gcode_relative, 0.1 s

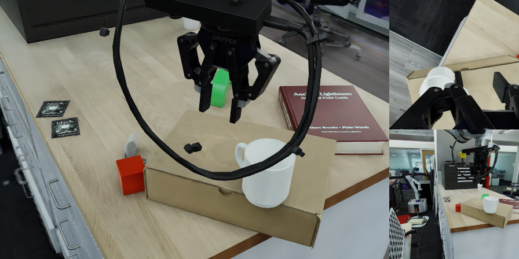R 547 -15 275, -10 -1 -99, -29 96 2, 44. Camera 196 -361 590, 54 61 -58, 75 -66 0

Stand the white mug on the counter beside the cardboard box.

G91 G1 X8.1 Y-6.4 Z-4.5 A0.2 B-0.5 C0.8 S43.6
